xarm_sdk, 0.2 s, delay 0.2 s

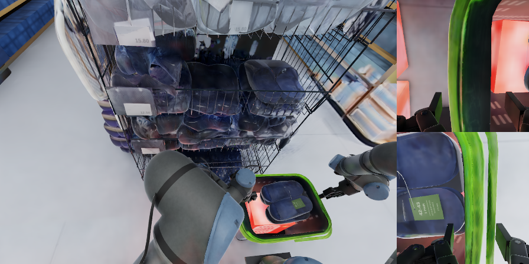R 327 -816 431, -1 37 -93, 0 -93 -37, 50. L 325 -328 450, 0 -18 -98, 1 -98 18, 72. Camera 41 -17 1399, 62 -11 -77, -9 -99 7
right.set_servo_cartesian([327.4, -815.6, 430.6, -158.4, 0.3, 0.4])
right.set_gripper_position(485)
left.set_servo_cartesian([325.4, -327.8, 450.2, 169.7, 0.1, 0.3])
left.set_gripper_position(701)

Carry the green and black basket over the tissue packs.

right.set_servo_cartesian([328.9, -834.8, 478.0, -158.7, 0.1, 0.4])
right.set_gripper_position(486)
left.set_servo_cartesian([326.6, -319.9, 500.1, 169.4, 0.0, 0.3])
